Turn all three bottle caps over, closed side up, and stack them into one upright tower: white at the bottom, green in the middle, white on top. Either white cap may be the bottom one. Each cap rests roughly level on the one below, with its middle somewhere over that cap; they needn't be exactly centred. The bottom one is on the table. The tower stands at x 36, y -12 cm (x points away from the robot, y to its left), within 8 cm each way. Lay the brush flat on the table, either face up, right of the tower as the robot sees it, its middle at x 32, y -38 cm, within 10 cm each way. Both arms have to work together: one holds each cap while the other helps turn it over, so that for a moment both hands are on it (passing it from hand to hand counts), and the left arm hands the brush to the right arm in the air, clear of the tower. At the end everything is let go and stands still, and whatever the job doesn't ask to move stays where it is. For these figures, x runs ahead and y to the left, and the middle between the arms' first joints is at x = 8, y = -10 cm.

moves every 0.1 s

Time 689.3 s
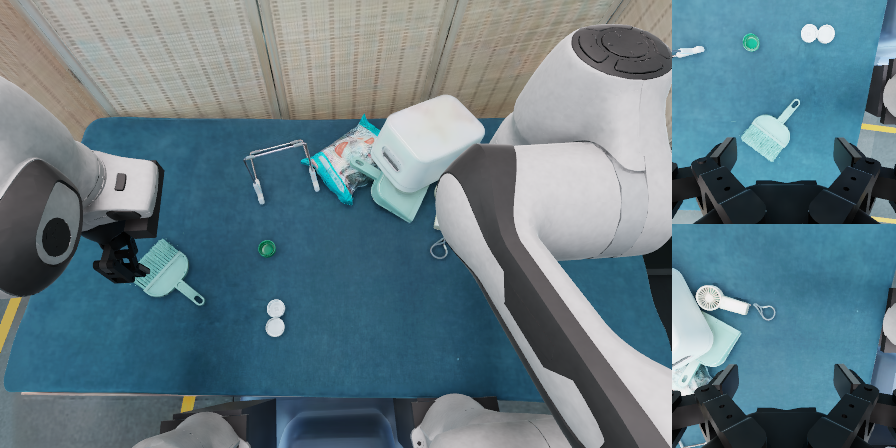C568 R551640306500600500505500400085e556557187 L424640300498600499504500400085e432557182

L503505499500497500476
L505509498499494501476
L513521495498487502479
L520533493498481503493
L525544491497477503500
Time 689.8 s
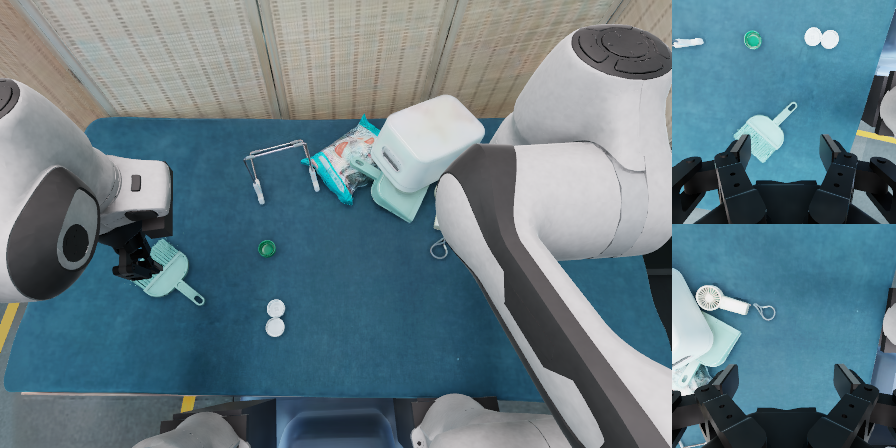C568 R551640306500600500505500400085e556557187 L426643299497600499514499401061e432557182

L526549490497475503500
L518540493497480502500
L517539494497480502500
L518539494497477502500
L515533496497481502500
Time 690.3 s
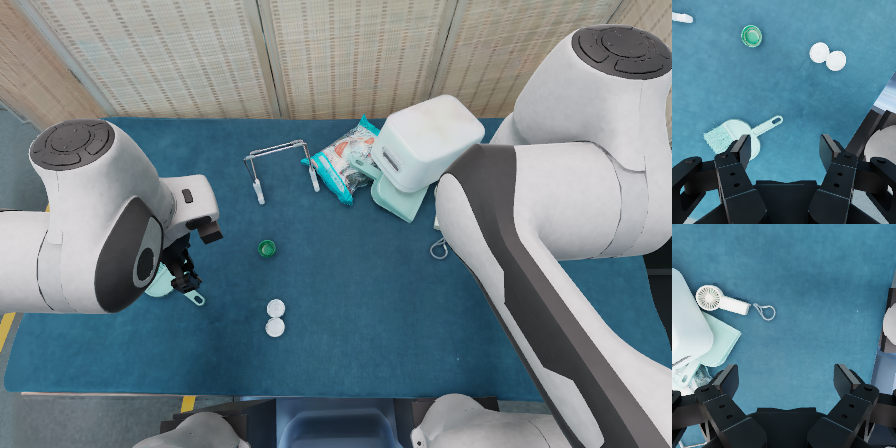C568 R551640306500600500505500400085e556557187 L435656296494600495540497408061e435555185

L518537494497480502500
L520540494497478502500
L516534495497482502500
L517538493497480502500
L519540493497478502500
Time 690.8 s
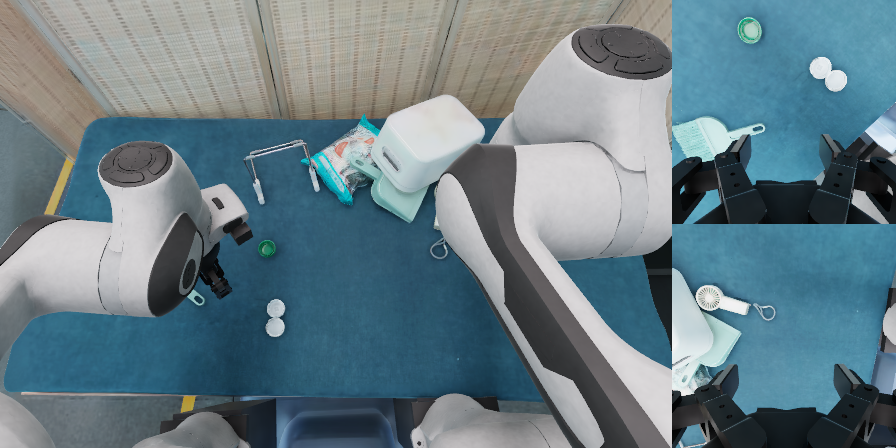C568 R551640306500600500505500400085e556557187 L441667293492599490560497420061e438553192

L516534494497482501500
L518538493497480502500
L520540493496478502500
L516534494497481501500
L519538493496480501500
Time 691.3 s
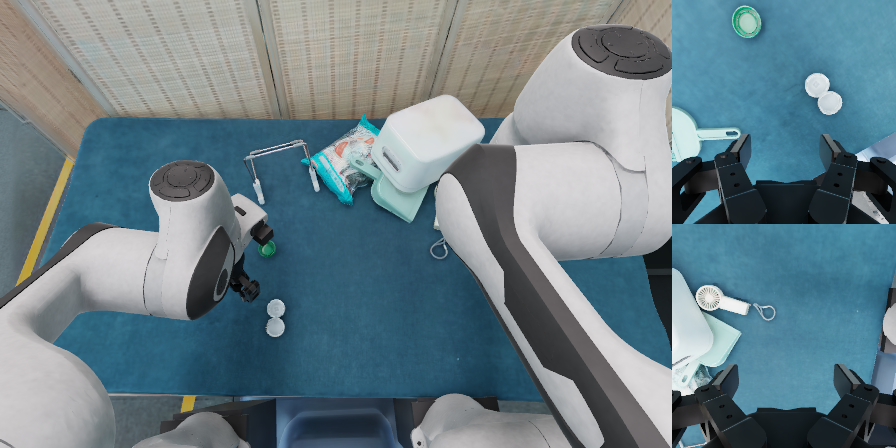C568 R551640306500600500505500400085e556557187 L448678291492599486578497437061e439551201

L521541492496478501500
L517535493497482501500
L519538492497481501500
L519537492497480501500
L518534492497481501500
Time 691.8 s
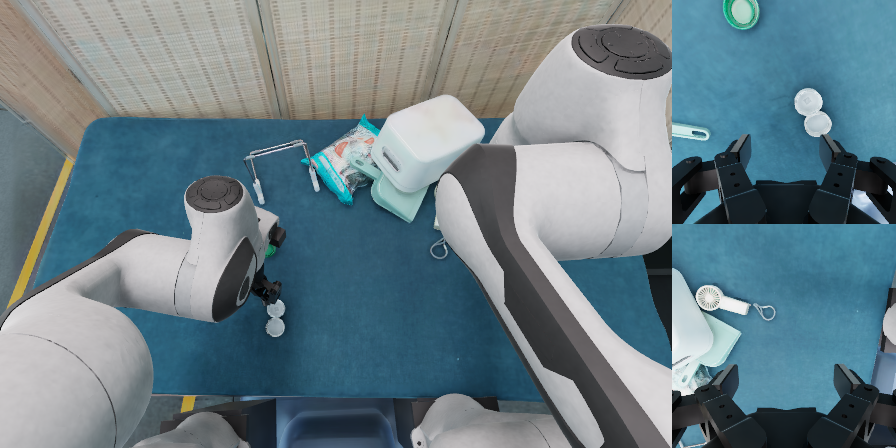C568 R551640306500600500505500400085e556557187 L454689289493598482590499457061e440549214

L517532492496483501500
L516529494497485500500
L514525496497487500500
L512521497497489500500
L511518498498491500500
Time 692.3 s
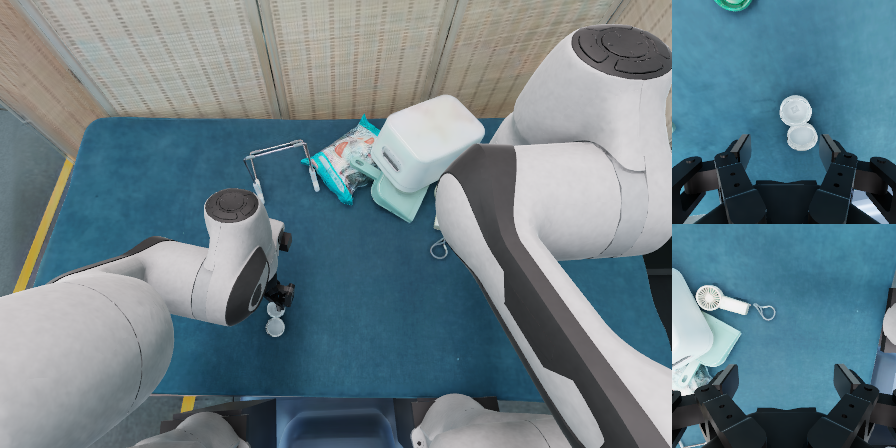C568 R551640306500600500505500400085e556557187 L459698286495598479597499474061e439549225

L509515500498492501500
L508514500498493501500
L508513500498494501500
L508513500499495501500
L507513500499495500500
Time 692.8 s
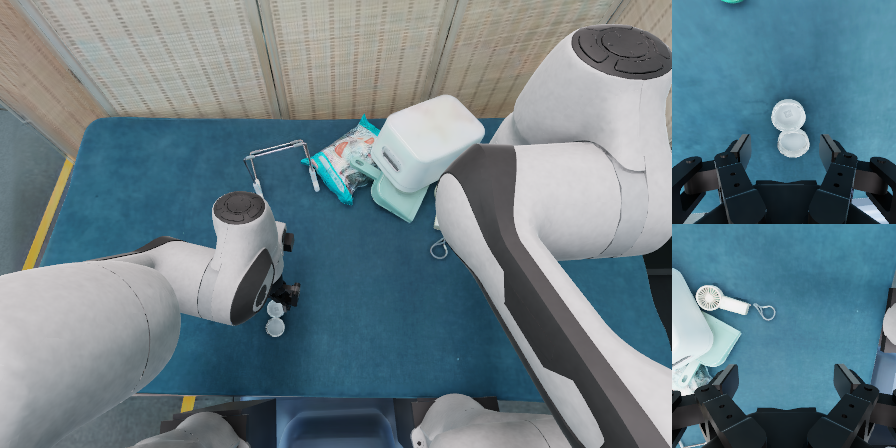C568 R551640306500600500505500400085e556557187 L461702286496597477599500483061e439550230

L505511500499497500500
L503508501
L503506501
L502505502
L502505501
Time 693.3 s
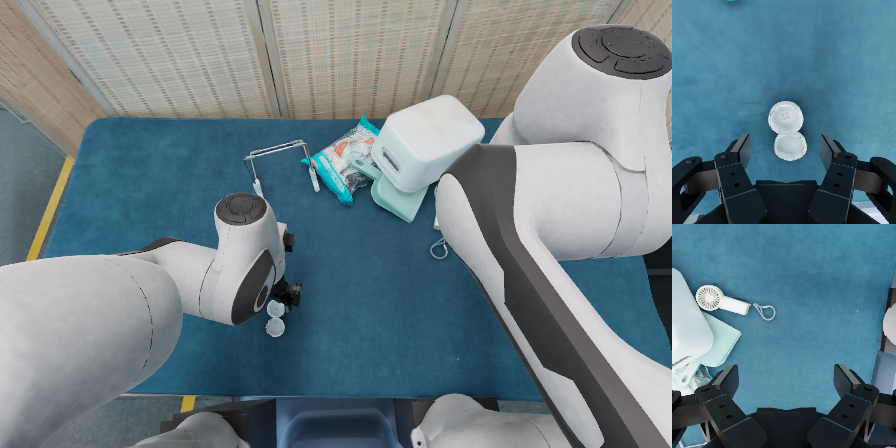C568 R551640306500600500505500400085e556557187 L462703286497597477599500485061e438550232

L502505501
L502504500
L501503500
hold
hold
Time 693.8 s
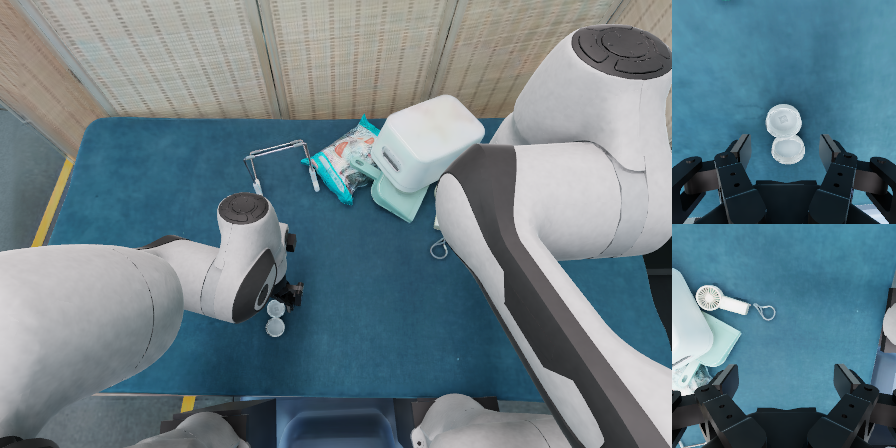C568 R551640306500600500505500400085e556557187 L462705286497597476599499485061e438551235

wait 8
L499501500
L499504500
L499510499
L499515498
L500517496
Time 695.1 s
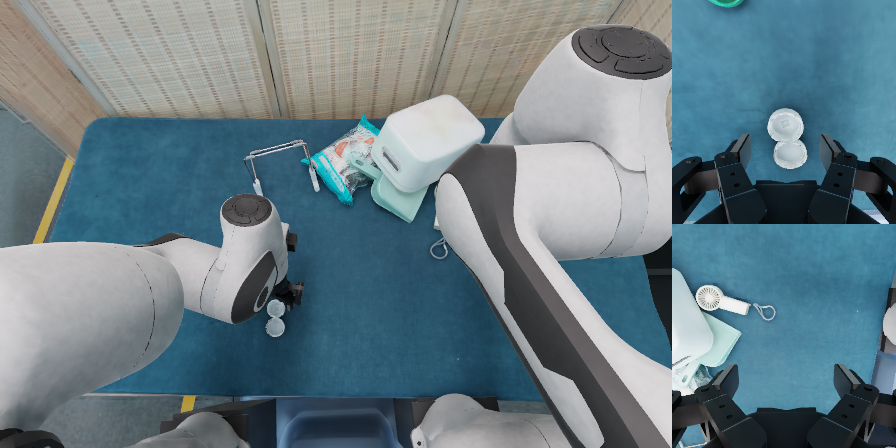C568 R551640306500600500505500400085e556557187 L462705287495597478599501484061e437551237

L500519495
L499518495
L498517496
L498517497
L498513497
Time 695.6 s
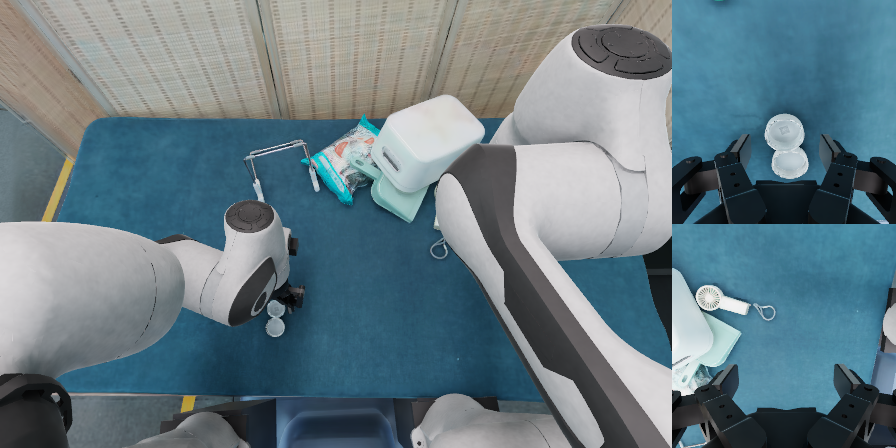C568 R551640306500600500505500400085e556557187 L462710286495597478599501484061e436552243

L499513497
L499513498
L499511498
L500509498
L500507498
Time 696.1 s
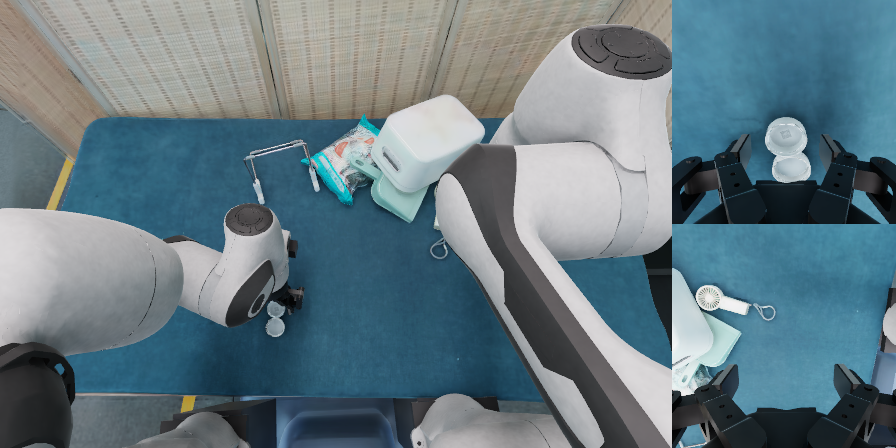C568 R551640306500600500505500400085e556557187 L462712286496597477599501484061e435554246

L500505499
L500505499
L501504499
L502504499
L502502500
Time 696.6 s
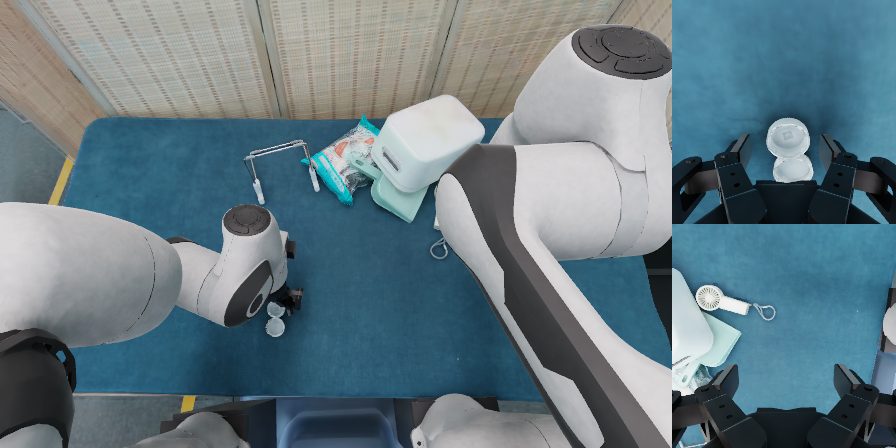C568 R551640306500600500505500400085e556557187 L461713285497597476599500485061e434554247

L503501500
L502499501
hold
hold
hold
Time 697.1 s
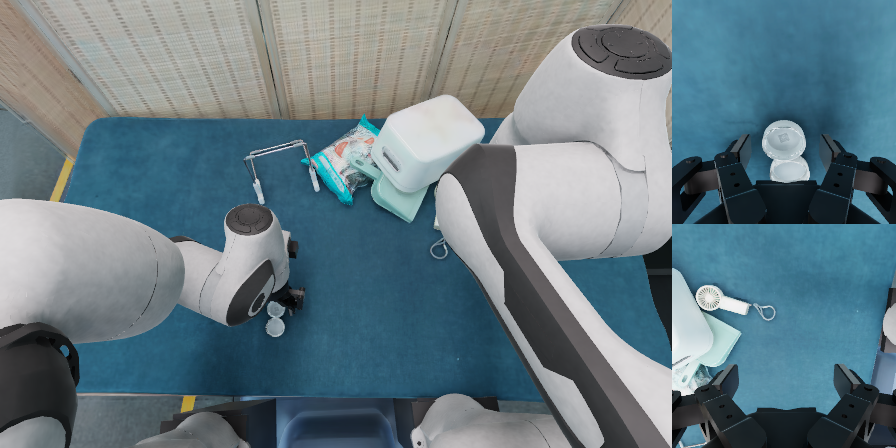C568 R551640306500600500505500400085e556557187 L462714286497597476599499485061e434554248

hold
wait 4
L499499499500500501460
L499499499500500501460
L499499499500500501460
L499499499500500501460
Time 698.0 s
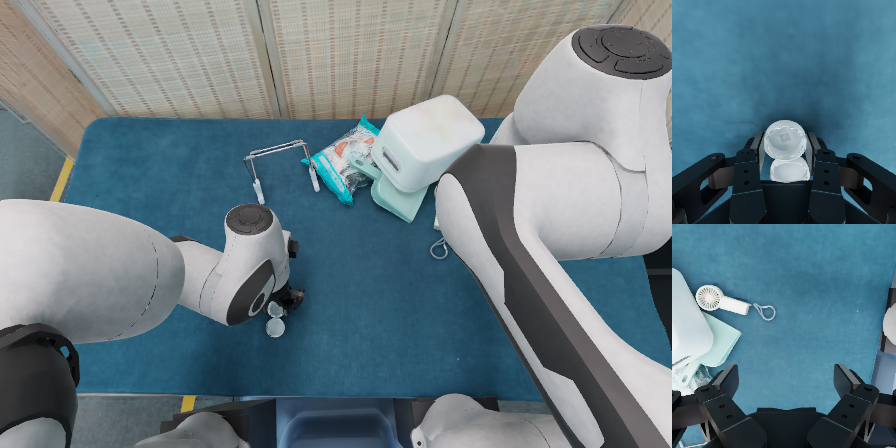C568 R551640306500600500505500400085e556557187 L462714286497597476599500485035e434554248

L498499499500500500464
L498499499500500500464
L498499499500500500464
L498499499
L498499499
L498499499
L498499499
R496502500500500503476 L498495499500500499490
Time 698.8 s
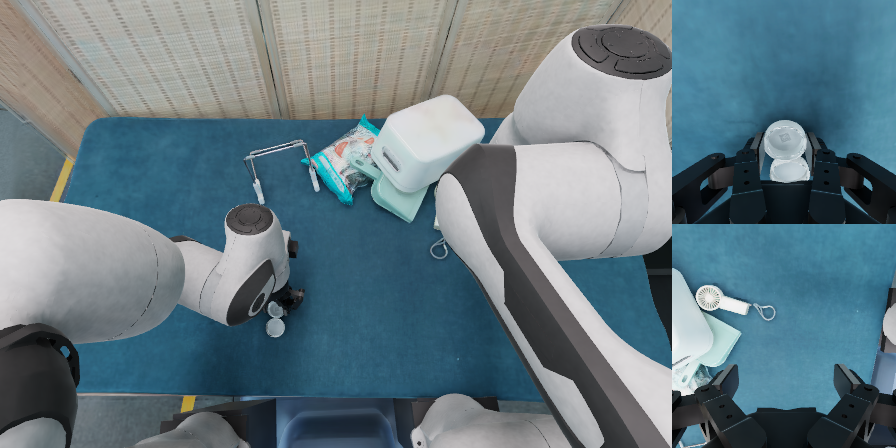C568 R551640306500600500505500400084e556557187 L462714286497597476599500485035e435554247

R492504500500500505476 L499491499500500498490
R482510500501499512478 L500481500500500493490
R472515501501498518492 L501473501500501489490
R465522500502497523500 L500469505501501484490
R462526500502497526500 L499469508503502480490
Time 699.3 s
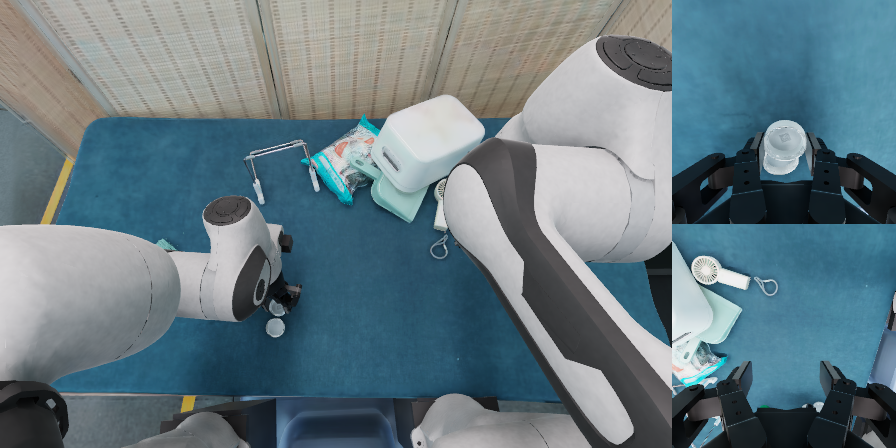C568 R543642306483598501506502400061e559557187 L464707286510596474598486487035e436552240

R460528499501497527500 L500472510503501477490
R460528500501497527500 L501476511503501475490
R460528500501497527500 L502479512502501474490
R460528501501498527500 L504480514501501473490
R461528501501498526500 L506480517501500472490
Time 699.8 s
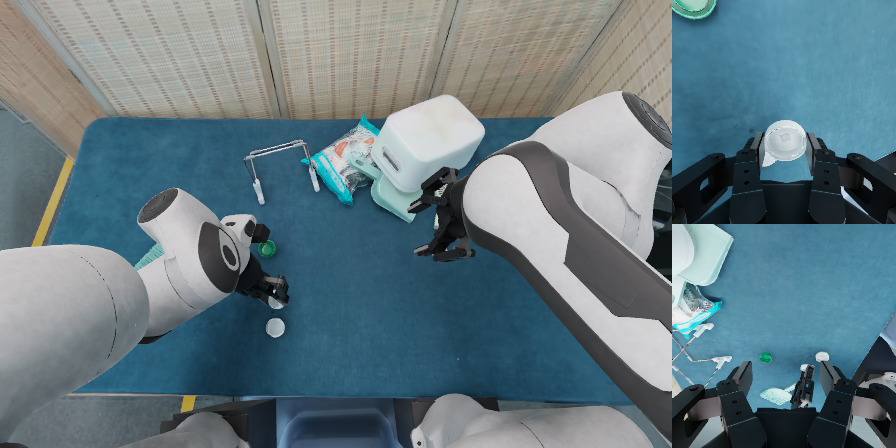C568 R528649306449586502507507400061e567556192 L465698289539589476589457485035e436550232

R461528501501498526500 L509479520501500471490
R461528501501497525500 L510478521502500471490
R462528501501497525500 L510479521502499470490
R463529502501498525500 L510482521501499470490
R464530502501498524500 L509484522501499469490
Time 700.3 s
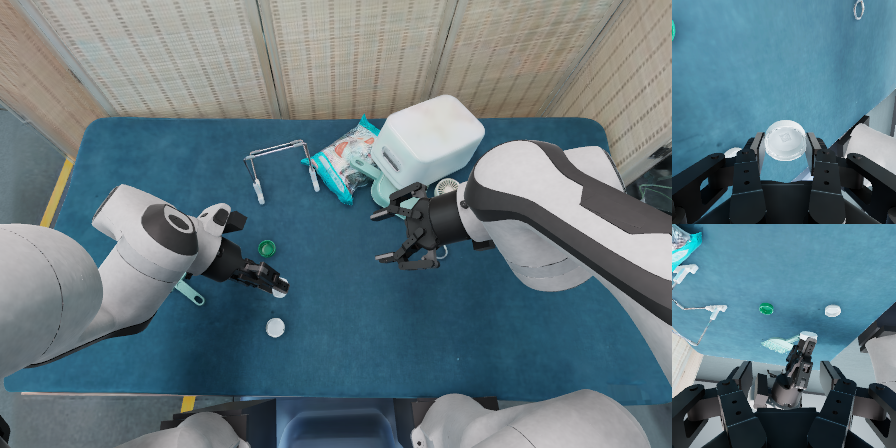C568 R514655305424565502507511401061e574554202 L467689292564573477572432484035e432550233

R465531503501498524500 L509486523500499469490
R465531502501498523500 L509488524500499469490
R464530503500497523500 L509488525500498469490
R465529506501497523500e439494594 L509488526500498469490
R467529509501497522500 L508489525500498469490
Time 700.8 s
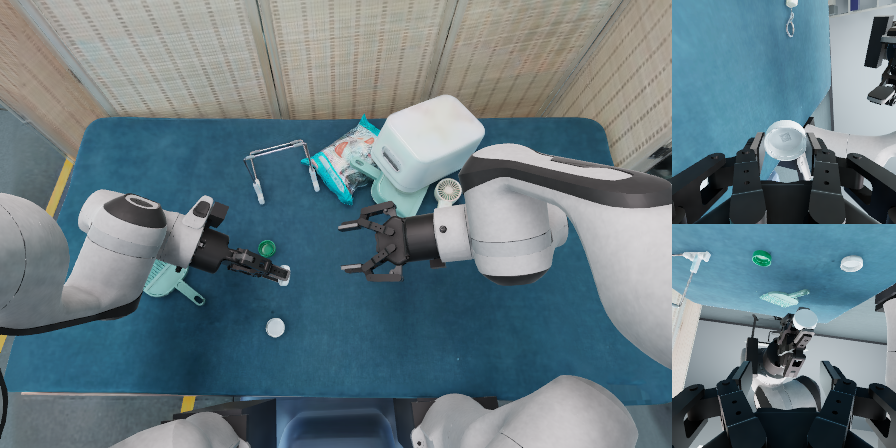C568 R499662303406535501505514401061e570550226 L470681296586546477543411483035e424553243

R471531511501498518500 L507490524500498472490
R478531510501498514500 L505494522501498476490
R481529509501498511500 L504496521501498480490
R484523508501498510500 L503497519501497482490
R485518507502499508500 L503498518501497484490
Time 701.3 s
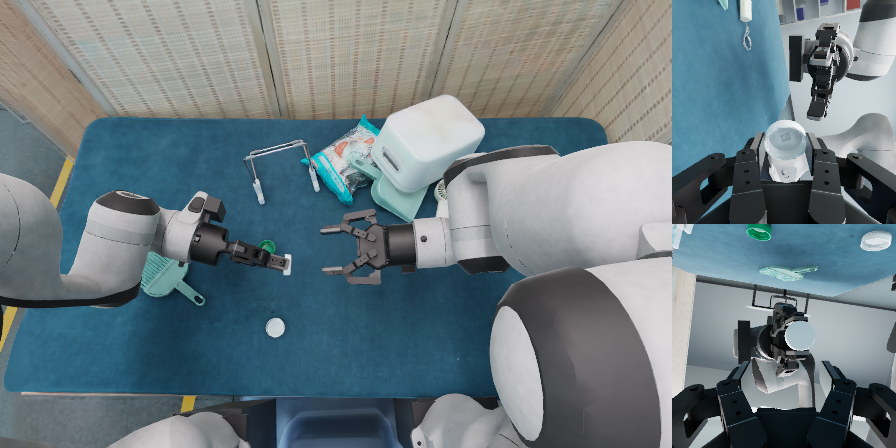C568 R490669305401512499503515401061e546554252 L472676300595521476517403483035e416559255

R486515506502499507500 L502499516501497486490
R487512505501499507500 L501500515501497488490
R490510504501499506500 L500501514501497490490
R491510504501500506500 L500501514500497490490
R492510504501500506500 L500501514500497490490
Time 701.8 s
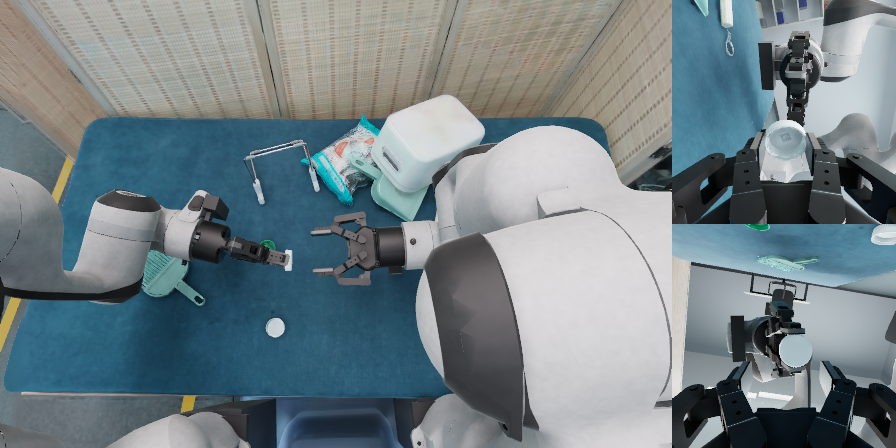C568 R486672305400505497504516401061e538559260 L473674302596512476508402483035e413561259

R493510504501500506500 L500501514501497490490
R496509505501501504500 L500503513501497492490
R498508505 L499504513501496493490
R500506505 L499505512501496495490
R500504505 L499505511501496495490
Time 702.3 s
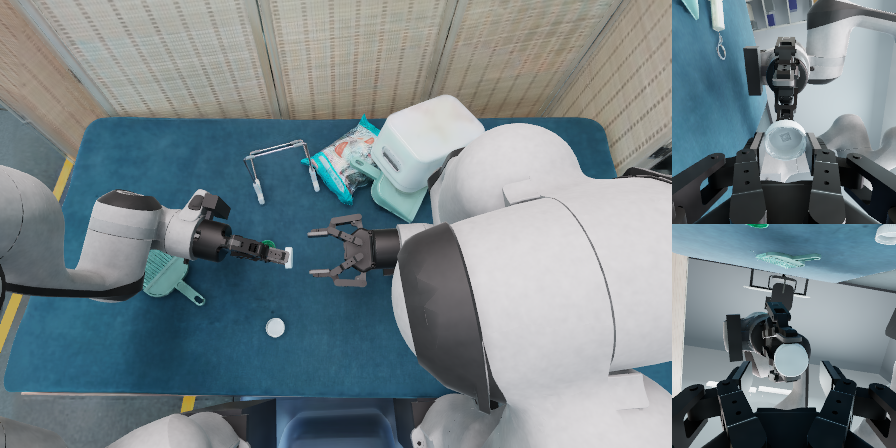C568 R484673305400502496504517401061e535562264 L473673303597507476503401483035e411563261

R500503505 L499505510501497496490
R500503505 L499505510501497496490
R500504503 L499505509500497496490
R500504502 L500504506500498497490
R500503501 L500502504
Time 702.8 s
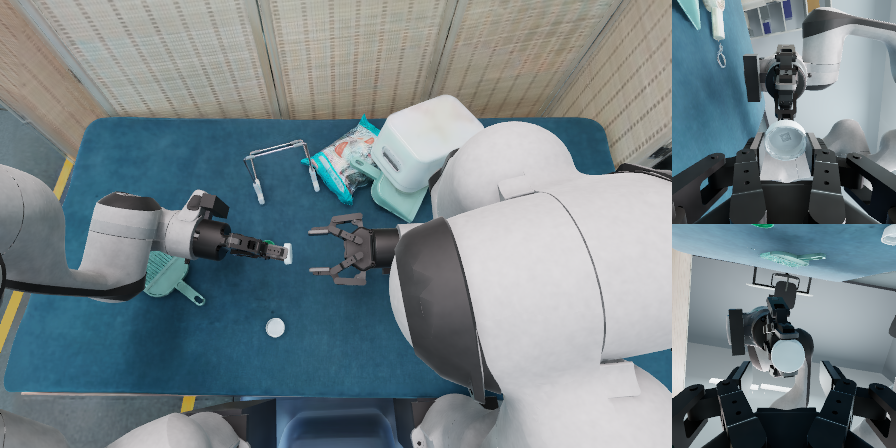C568 R484674306400500498502517402061e534563266 L472674305598504479500402483035e409565263

hold
L502498500
L502497499
L501498498
L500498498
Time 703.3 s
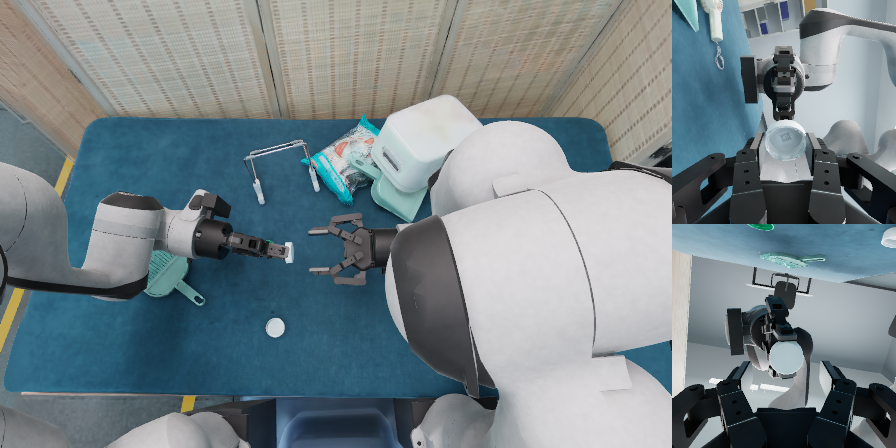C568 R484674306400500498502517402061e534563266 L473674305598503479499402482035e408566264

L499498499
L499499499
L499499498
L499499498
L499499498
L500499498
L500499498
L500500497
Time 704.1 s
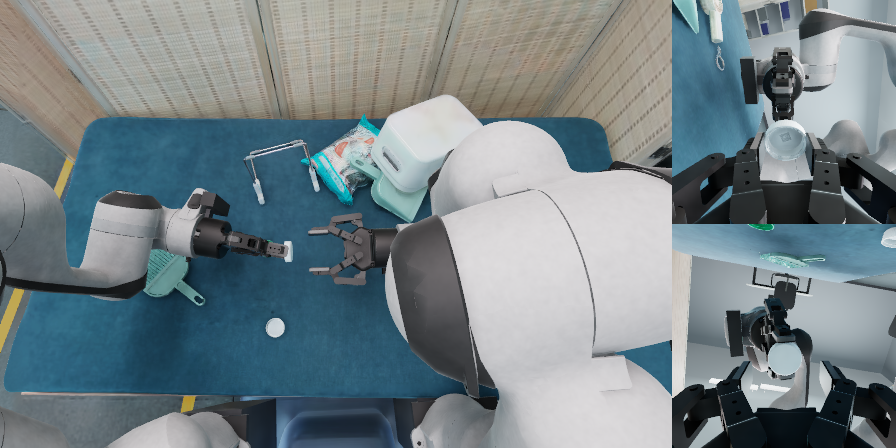C568 R484674306400500498502517402061e534563266 L473674306598504479500402482035e408566263

L500501497
L500501498
hold
hold
hold
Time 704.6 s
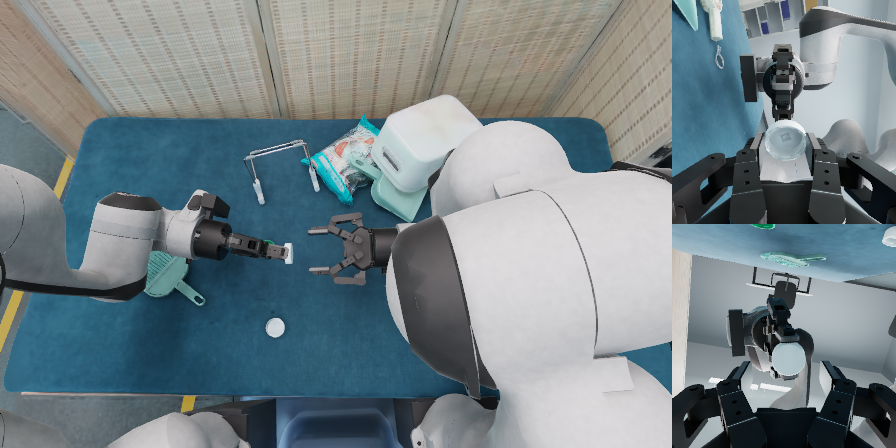C568 R484674306400500498502518402061e534563266 L473674305598504479500402482035e409565263

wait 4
R498501499
R495501499
R488501499
R482501499
R477501499
R474502499
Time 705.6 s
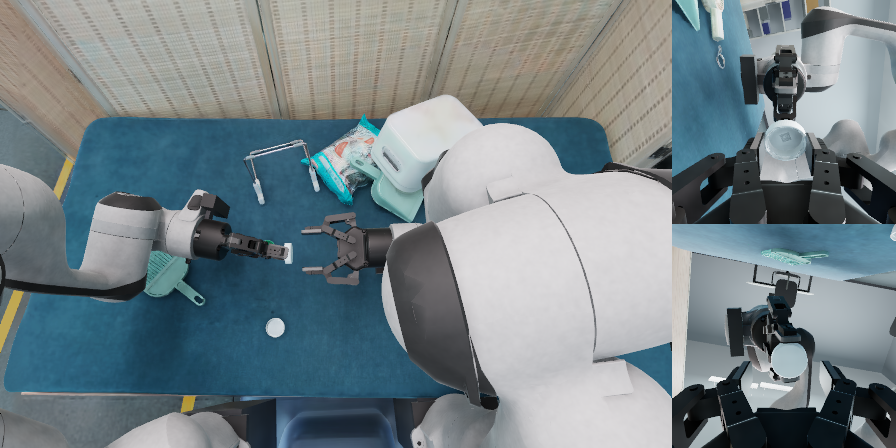C568 R480674306400499498502518402061e533563265 L473674305598504479500402482035e409565263

R478502500
R483501501
R490501502
R494501503
R496501503
